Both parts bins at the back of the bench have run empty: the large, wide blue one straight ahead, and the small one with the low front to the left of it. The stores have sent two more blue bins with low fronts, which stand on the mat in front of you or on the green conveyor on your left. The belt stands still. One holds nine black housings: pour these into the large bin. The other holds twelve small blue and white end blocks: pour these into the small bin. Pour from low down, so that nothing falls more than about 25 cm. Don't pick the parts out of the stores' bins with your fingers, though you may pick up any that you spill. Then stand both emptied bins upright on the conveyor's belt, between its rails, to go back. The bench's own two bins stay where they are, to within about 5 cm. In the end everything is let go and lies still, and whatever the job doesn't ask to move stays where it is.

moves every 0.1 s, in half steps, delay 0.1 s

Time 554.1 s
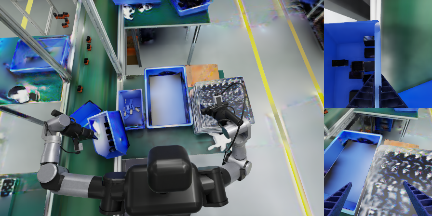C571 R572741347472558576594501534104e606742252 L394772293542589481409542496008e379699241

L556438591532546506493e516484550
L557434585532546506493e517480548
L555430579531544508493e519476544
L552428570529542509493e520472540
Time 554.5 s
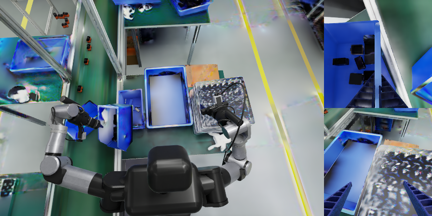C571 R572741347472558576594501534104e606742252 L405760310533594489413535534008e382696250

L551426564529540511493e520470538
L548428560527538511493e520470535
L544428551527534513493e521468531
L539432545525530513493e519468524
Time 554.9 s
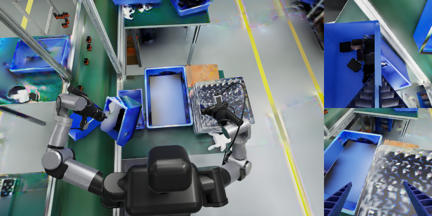C571 R572741347472558576594501534104e606742252 L414746322523597499424519562008e386690257

L538436539521528512493e520468522
L533444532519524510493e518472520
L527450527517520510493e515476514
L520458520513514508493e513480512
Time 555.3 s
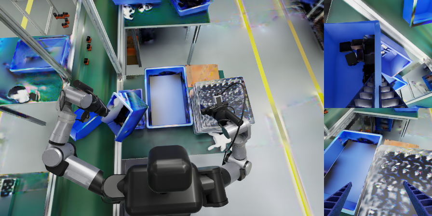C571 R572741347472558576594501534104e606742252 L421734329516598509436503577008e389684261

L518468516509510505493e511484509
L511482509506506505493e507490505
L505492507e504496502
L504496504
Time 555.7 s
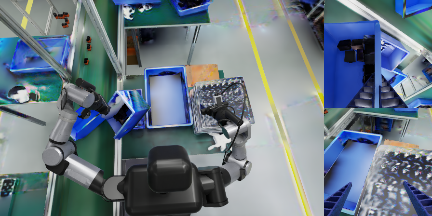C571 R572741347472558576594501534104e606742252 L423729331513598513441497581008e391682263

L504496504
L502496504
L502498504
hold
L507498509502502498493e502502504
L523500529506506497493e512506519
L548502558511512493493e526514539
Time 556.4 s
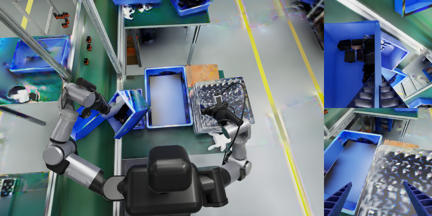C571 R572741347472558576594501534104e606742252 L424729333513598514443496582008e392682264

L574504579513518491493e542520557
L594506593517522490493e557524569
L615512600519524490493e572530573
L632520600517526490493e586532574
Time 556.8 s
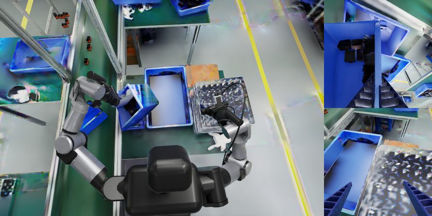C571 R572741347472558576594501534104e606742252 L440731349520595522454489588008e401686276

L647526589515528490493e601534570
L650534578515526490493e608534561
L656542560513526491493e611534549
L652550542509526495493e613530537
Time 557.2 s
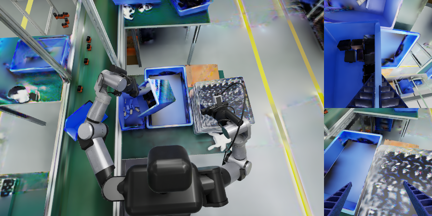C571 R572741347472558576594501534104e606742252 L470738366531591527472481594008e421694289

L644552523506524497493e610526525
L624552508506520499493e595524513
L603546500504518500493e578520505
L577536495502514500493e562514501
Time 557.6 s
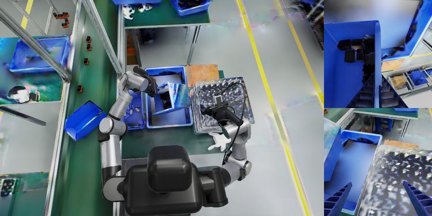C571 R572741347472558576594501534104e606742252 L498749370536590526488477597008e441699294

L547520495502506500493e536508500
L518504500e510502499
L504500500
hold
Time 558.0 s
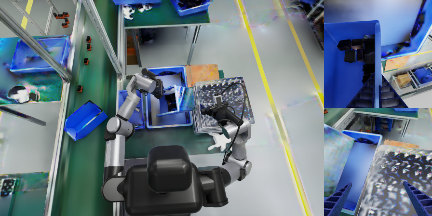C571 R572741347472558576594501534104e606742252 L505753370536590525492476597008e449701294

L504498500
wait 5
L502502500498502496493
L502508500499502492493
L500518504498500486493
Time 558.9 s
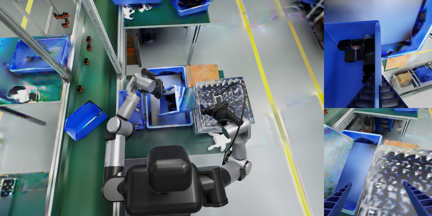C571 R572741347472558576594501534104e606742252 L506753370538589525493476597008e448702294

L500524504498502480493
L497528506499500474493
L495528506499500470493
L498524504499500470493
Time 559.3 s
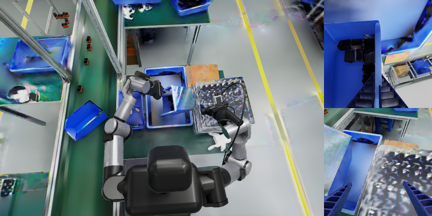C571 R572741347472558576594501534104e606742252 L506758371552582524491477597008e444708293

L500522504499498470493
L500516504499498474493
L500514502499498476493
L500510502501498476493
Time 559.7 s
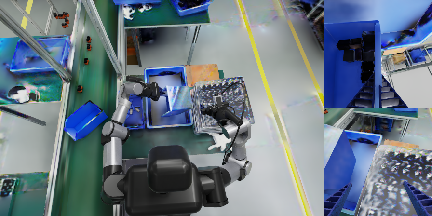C571 R572741347472558576594501534104e606742252 L506761372566571525486479597008e439716292

L500512500501498476493
L500506500501498476493
L502502500499496476493
L500498500499496476493
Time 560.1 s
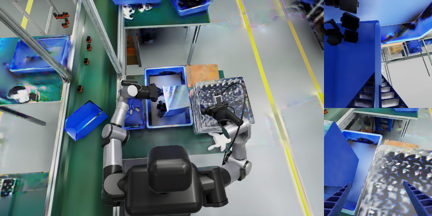C571 R572741347472558576594501534104e606742252 L506763372576559526481481596008e437722290

L500496498501496476493
L500492498503496474493
L502488496503496474493
L504478496501494470493
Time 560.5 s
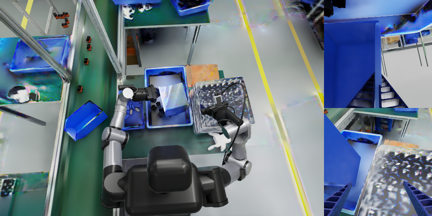C571 R572741347472558576594501534104e606742252 L506761372584545529476483596008e435727287

L504472496502494468493
L502472496503496472493
L500474496503496476493
L500478498502496482493
